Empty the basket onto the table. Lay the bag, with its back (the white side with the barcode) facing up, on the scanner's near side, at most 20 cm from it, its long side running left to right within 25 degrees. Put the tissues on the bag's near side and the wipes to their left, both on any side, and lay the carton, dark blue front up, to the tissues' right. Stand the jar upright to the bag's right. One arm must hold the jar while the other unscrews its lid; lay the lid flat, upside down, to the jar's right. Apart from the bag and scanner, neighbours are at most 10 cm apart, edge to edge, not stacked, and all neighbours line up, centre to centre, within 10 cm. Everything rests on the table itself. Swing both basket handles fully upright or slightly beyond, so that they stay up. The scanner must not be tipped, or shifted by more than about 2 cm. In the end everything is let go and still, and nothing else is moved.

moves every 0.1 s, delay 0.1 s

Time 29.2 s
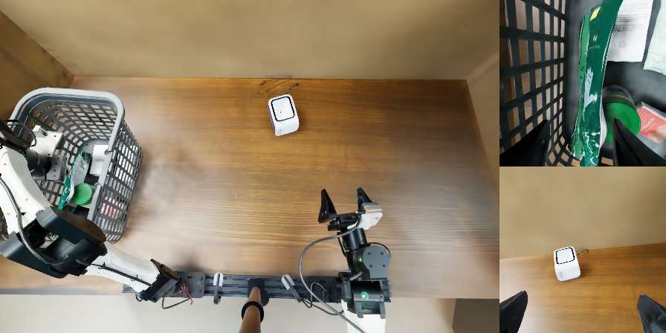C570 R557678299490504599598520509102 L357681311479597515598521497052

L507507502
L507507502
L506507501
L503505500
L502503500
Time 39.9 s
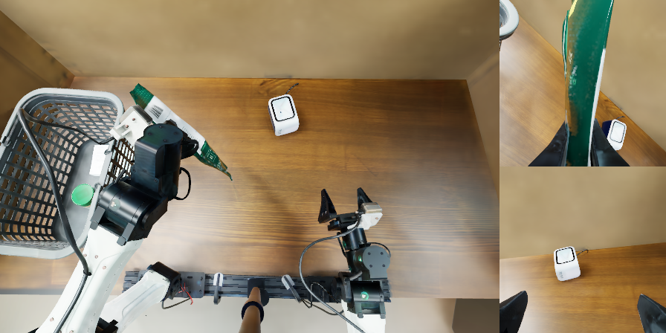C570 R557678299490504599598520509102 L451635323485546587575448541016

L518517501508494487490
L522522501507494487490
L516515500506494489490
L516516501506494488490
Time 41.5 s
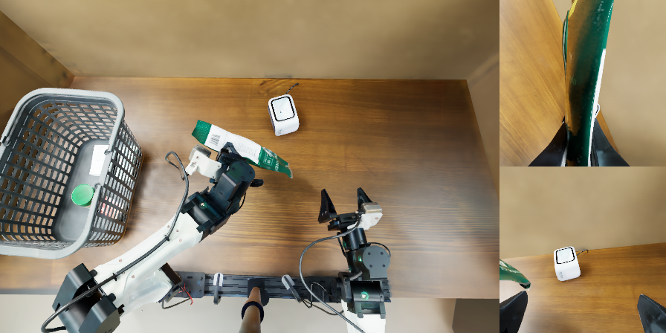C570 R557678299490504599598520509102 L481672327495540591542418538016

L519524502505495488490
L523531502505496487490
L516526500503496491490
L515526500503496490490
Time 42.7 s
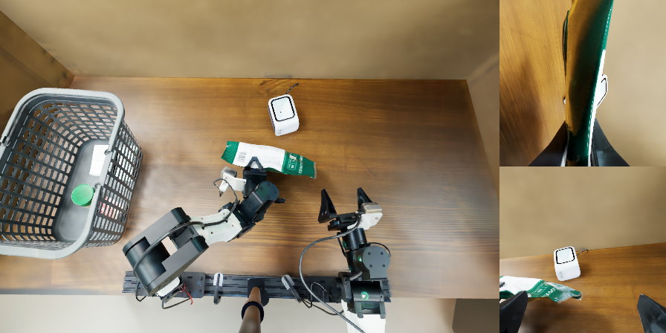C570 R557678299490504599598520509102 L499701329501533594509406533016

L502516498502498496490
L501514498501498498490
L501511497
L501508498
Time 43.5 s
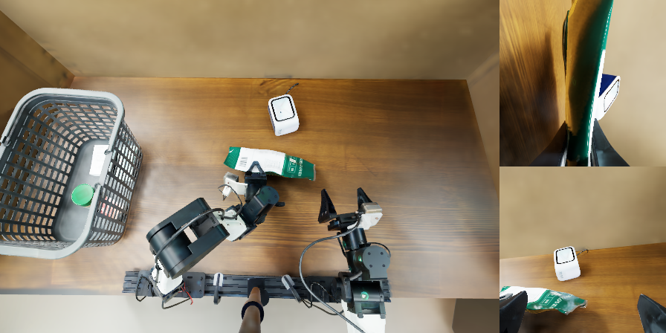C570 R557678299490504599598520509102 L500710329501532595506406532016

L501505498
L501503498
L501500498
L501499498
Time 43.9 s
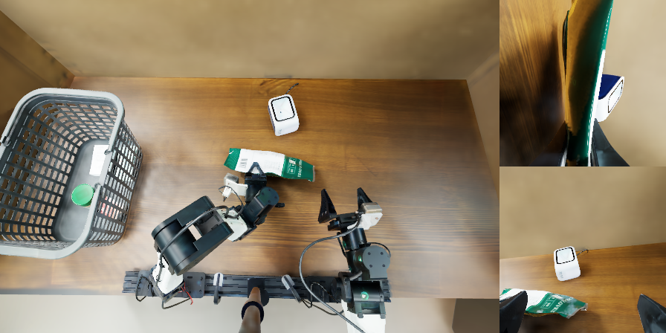C570 R557678299490504599598520509102 L500712329501533595506406533016

L501499498
L501499498
hold
hold
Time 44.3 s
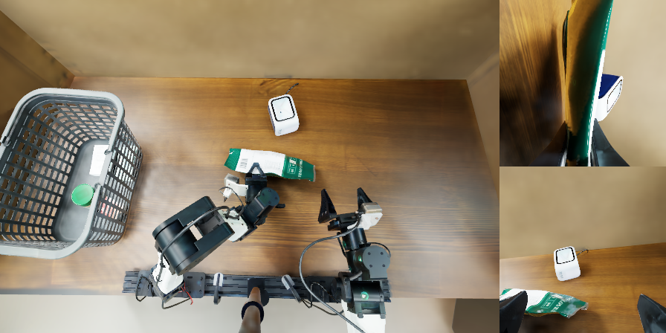C570 R557678299490504599598520509102 L500712328501532595505405532016

hold
hold
hold
hold
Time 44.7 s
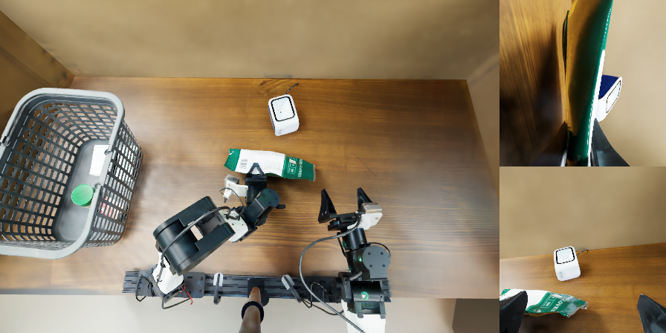C570 R557678299490504599598520509102 L500712328500531595504405531016

L500503500500501500514
L500506500
L500509500499501500511
L500510500
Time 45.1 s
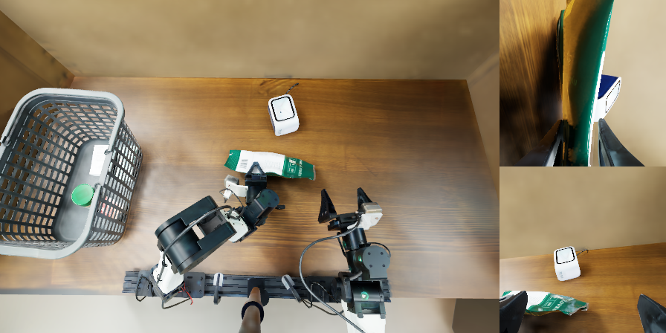C570 R557678299490504599598520509102 L500713328500531595503405531029

L500510500499501501517
L500511500499501501516
L500508500499501501508
L500508500499501501516
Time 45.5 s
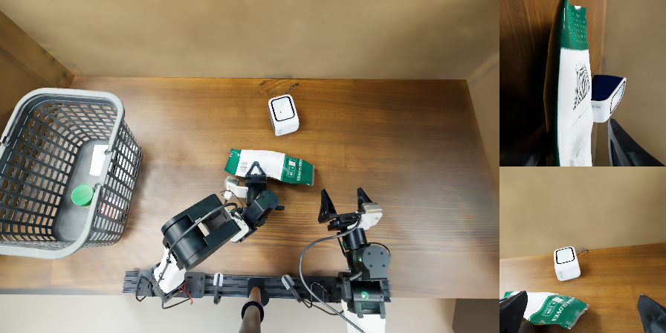C570 R557678299490504599598520509102 L500716328500531595503405531045

L501508500500501500516
L500507500499501501508
L500505500
hold
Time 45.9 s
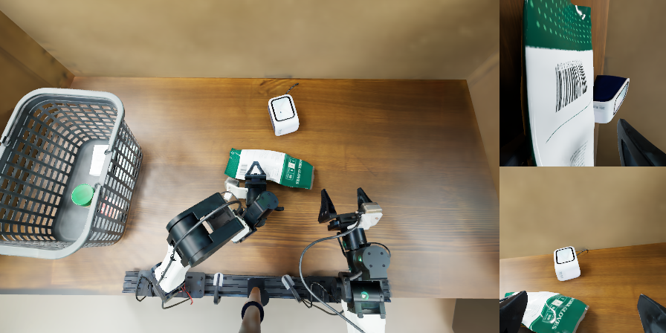C570 R557678299490504599598520509102 L500718328500530595503405530061

hold
hold
hold
hold
hold
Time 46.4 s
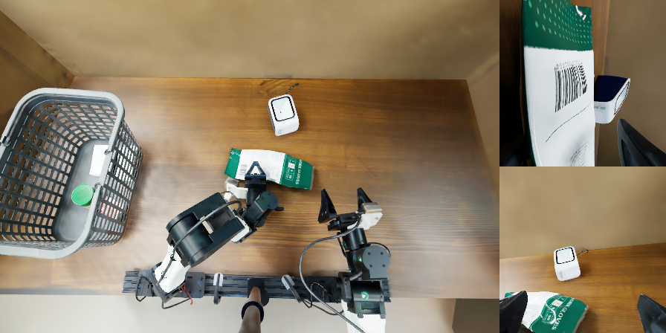C570 R557678299490504599598520509102 L500718328500531595503405531061

hold
L502500500
L502499500
hold
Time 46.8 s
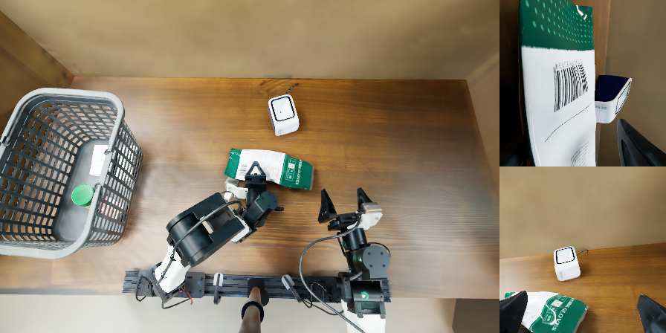C570 R557678299490504599598520509102 L500718328500531595504405531061

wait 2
L502500498494506500500
L502500495488511500500
L504499483487513499500
L504500471489512497500
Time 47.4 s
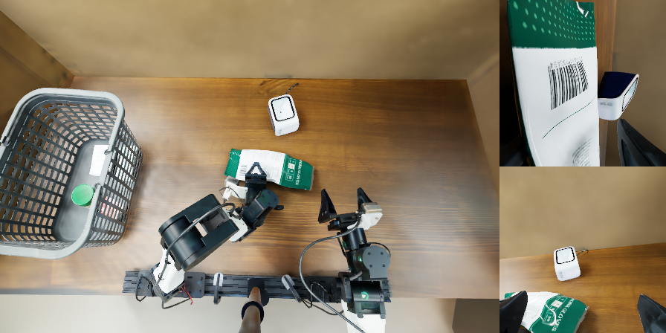C570 R557678299490504599598520509102 L500718326505539592509408538061

L505488467494512501500
L505475468498514505500
L503459476501516509500
L500449483503518512500
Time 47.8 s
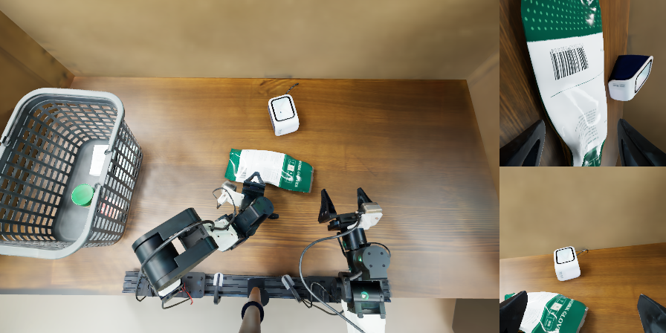C570 R557678299490504599598520509102 L499715316515548587520413545061

L486445486501516514500
L472445486499514514500
L461444492498512512505
L457444500499510510505
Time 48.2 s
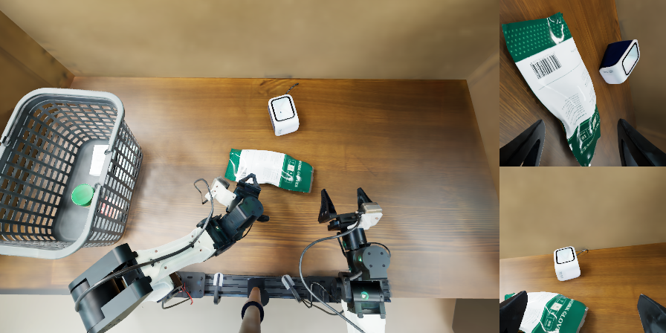C570 R557678299490504599598520509102 L492699310520554582541420543062

L458443506499511509500
L460440509500512508500
L459440509500512508500
L460442508500513509500
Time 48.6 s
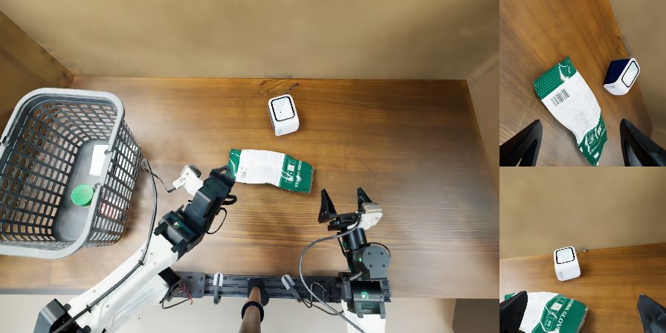C570 R557678299490504599598520509102 L473684311516562577553429546065

L459443508501514509506
L458444509501515510506
L456445509501516510500
L456446509502516510500
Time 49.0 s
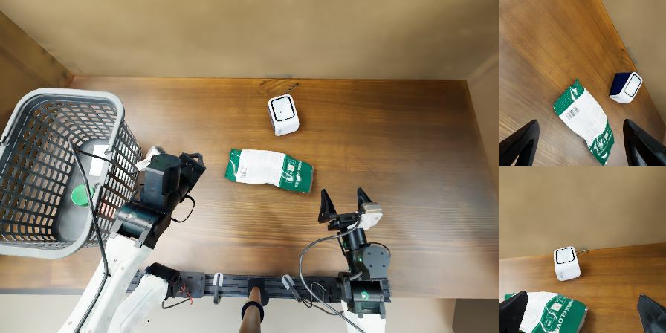C570 R557678299490504599598520509102 L454669313513568572563438547071

L455451510501517511500
L454453510501517512500
L459459510502516511505
L464466509503515510505
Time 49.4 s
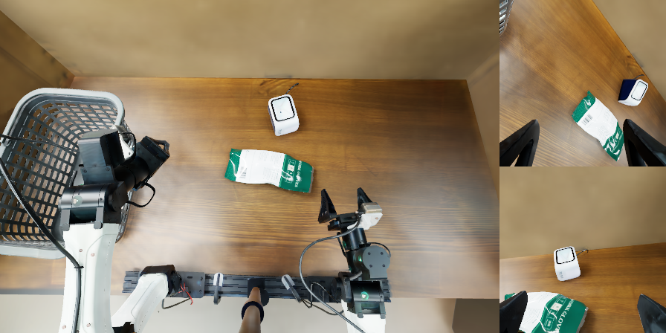C570 R557678299490504599598520509102 L435655316513574567572447545072

L467471508503514509500
L477477507503511507500
L474481508503510507500
L468483507502509507500
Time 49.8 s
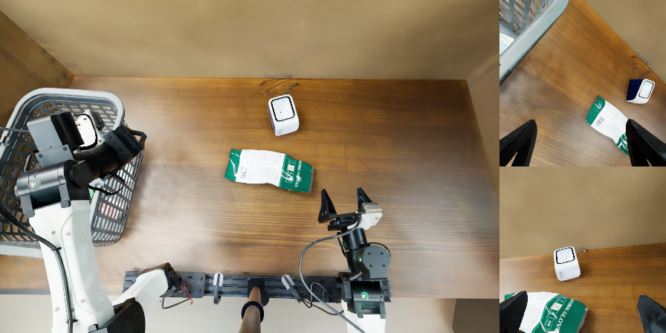C570 R557678299490504599598520509102 L424648318514575564580453538075

L460484508501508508500
L471487507502508507500
L470492507503509508505
L466496505502509508505
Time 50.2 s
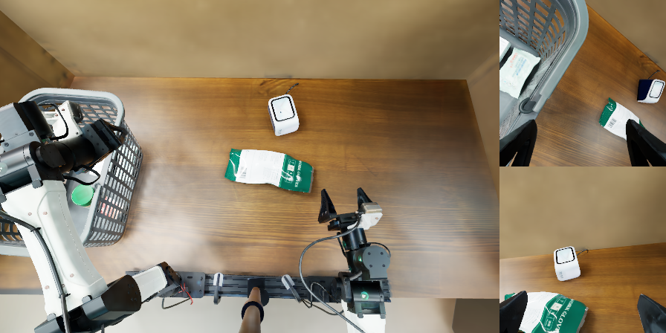C570 R557678299490504599598520509102 L413645319513578562584459534076

L458499506501508508500
L468499506501507506500
L469503506501508507500
L467506505501508507500
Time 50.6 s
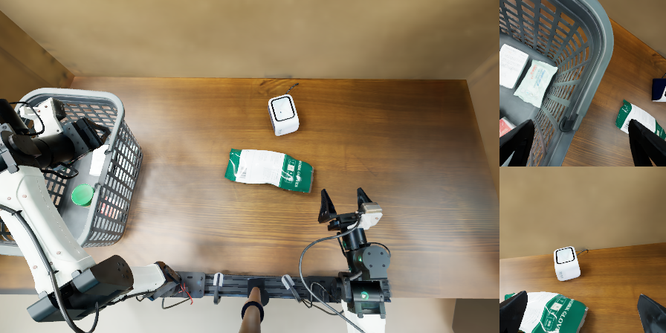C570 R557678299490504599598520509102 L401647321512579560588464530080

L461510506500508508500
L470508505500507506500
L473513505500507507500
L472517504500507507500
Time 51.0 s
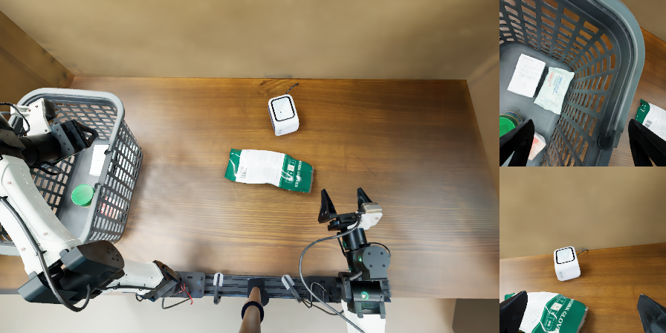C570 R557678299490504599598520509102 L390651322511582557592470525080

L467523505499508508500
L473522504499506506500
L477527504498506506506
L478532503497506507506
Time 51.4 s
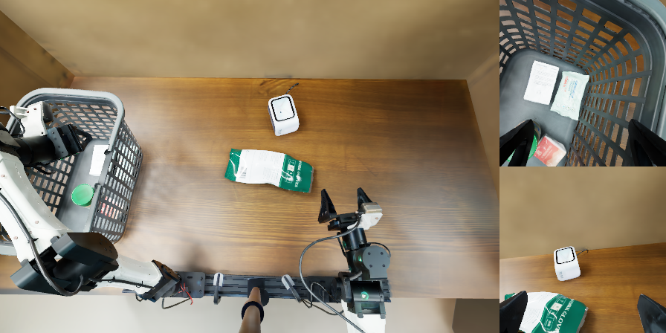C570 R557678299490504599598520509102 L382657324509582556595476519081

L476541502496506507500
L480537500495505505500
L482537499495505505500
L481538500496505507500
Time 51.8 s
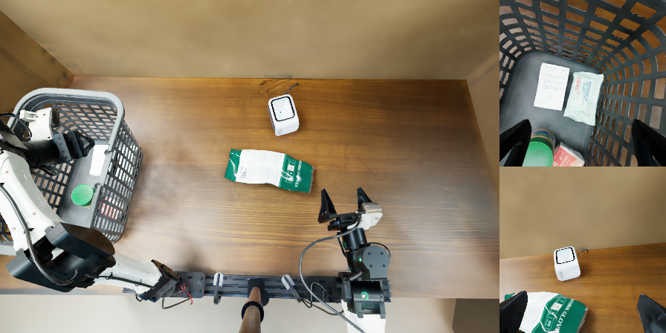C570 R557678299490504599598520509102 L377667326508584553598482513085

L480545500495505507500
L484539497494504505500
L485539498494504505505
L484540499495504507505
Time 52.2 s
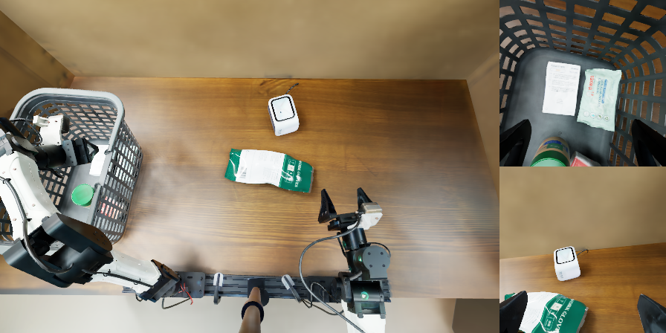C570 R557678299490504599598520509102 L373678327506586550599489507086

L484545499495504507500
L488540497494503505500
L490535497495503504500
L491529499496503504500
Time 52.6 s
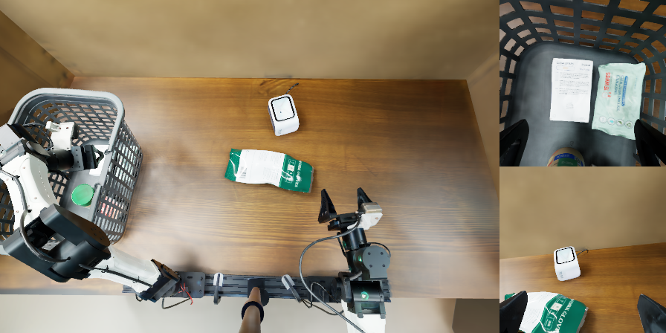C570 R557678299490504599598520509102 L370690328503588548600496502090

L492528499496503504500
L494527499496503503500
L495523499497502503500
L496520499497501502500
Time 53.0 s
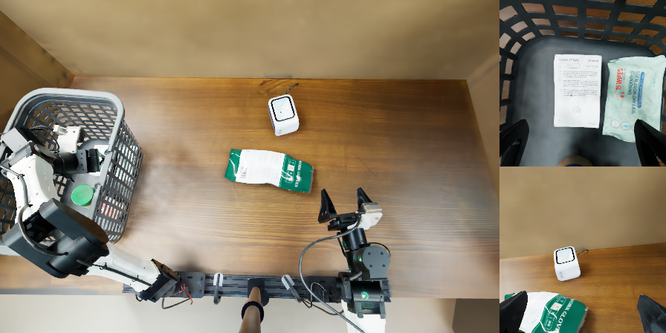C570 R557678299490504599598520509102 L368696328501589546600500499090

L496517499497501502500
L496517500497501502500
L496517500498501502500
L497518499
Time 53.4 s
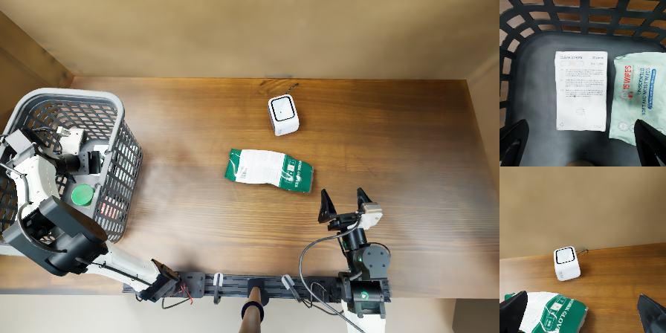C570 R557678299490504599598520509102 L367699328500589545600502497090

L498515499
L498512499
L498509499
L498509499
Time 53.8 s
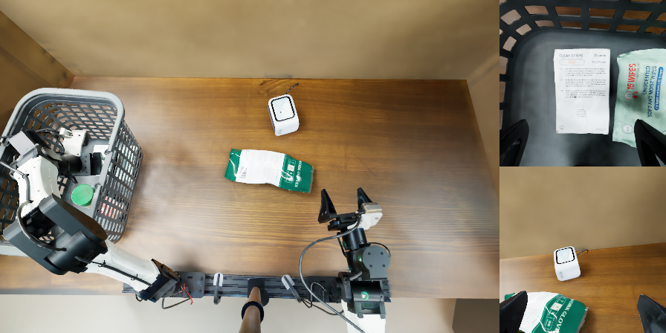C570 R557678299490504599598520509102 L367701328499590544600503496090

L498508500
L499508499
L499507499
L499504499
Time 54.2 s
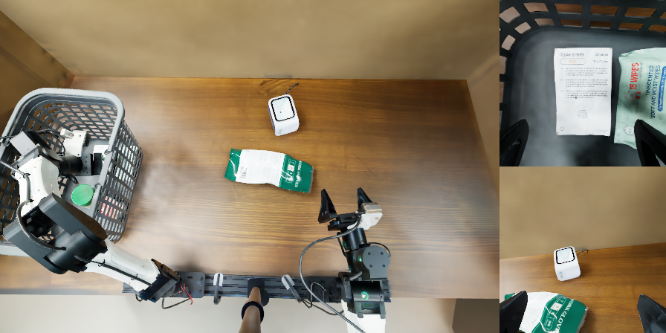C570 R557678299490504599598520509102 L366703328499590544600503496090

L499502500
hold
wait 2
L501503500499498500500
L501505499499495500500
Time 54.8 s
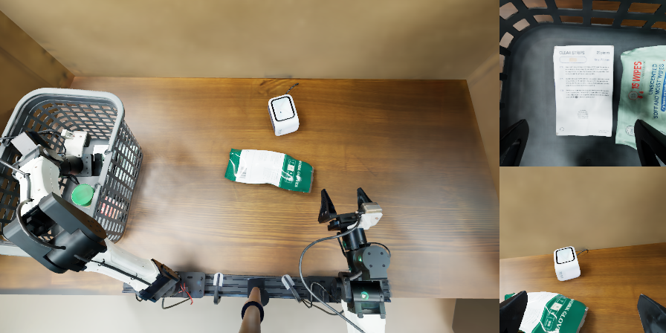C570 R557678299490504599598520509102 L366704328499590544600503497090

L500510500499495500500
L501513502500496499500
L501514503
L502517503
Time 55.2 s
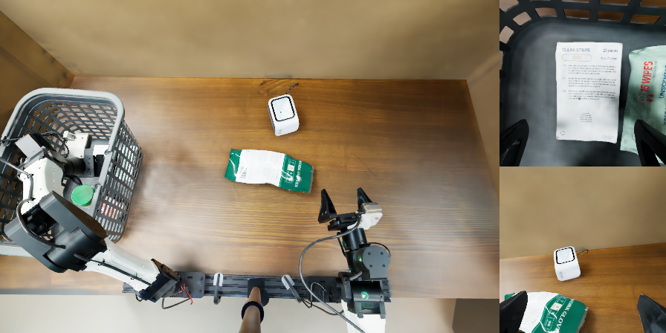C570 R557678299490504599598520509102 L365707328496590543600504500090

L502511502
L503509503
L502508504
L502509504
